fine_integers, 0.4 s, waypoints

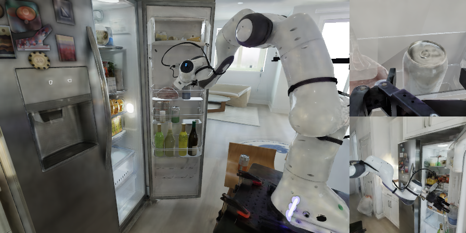R 719 -421 1182, 48 -78 -40, -85 -52 1, 88. Camera 73 629 1342, 55 -78 -30, -81 -58 2
71914,-42092,118233,19705,-10910,12815,8760

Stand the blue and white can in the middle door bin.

73799,-44530,117888,19491,-10880,13151,8747
